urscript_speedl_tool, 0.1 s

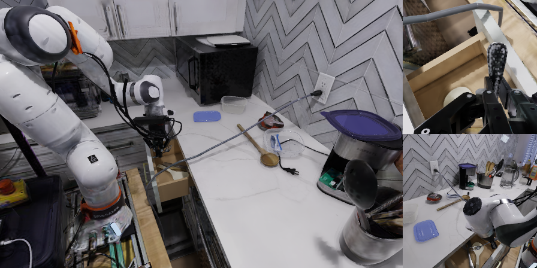R -195 587 677, 6 87 -50, -97 17 17, 13. Camera 582, 0 57 82, 100 1 0

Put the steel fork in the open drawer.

speedl(in_tool([-0.096, 0.005, 0.108, -0.07, -0.03, 0.45]), a=5)
rq_move(255)
